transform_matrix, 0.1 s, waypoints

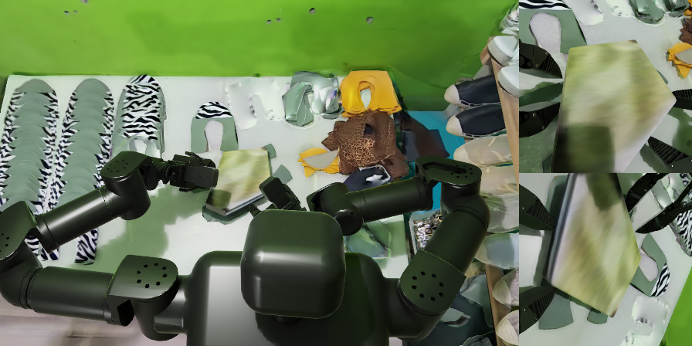R 297 41 39, 50 43 -75, 67 -75 1, 72. L 361 196 51, 25 -42 -87, -93 15 -34, 31. Camera -24 45 1207, 32 1 -95, 1 -100 0
right matrix: 0.555 0.666 0.499 0.297 0.508 -0.746 0.430 0.041 0.659 0.015 -0.752 0.039; gripper: 0.072
left matrix: -0.278 -0.927 0.252 0.361 -0.893 0.153 -0.423 0.196 0.354 -0.342 -0.870 0.051; gripper: 0.031

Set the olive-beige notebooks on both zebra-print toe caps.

right matrix: 0.552 0.670 0.496 0.297 0.500 -0.742 0.446 0.048 0.667 0.002 -0.745 0.045; gripper: 0.067
left matrix: -0.301 -0.923 0.239 0.354 -0.877 0.169 -0.451 0.182 0.376 -0.345 -0.860 0.056
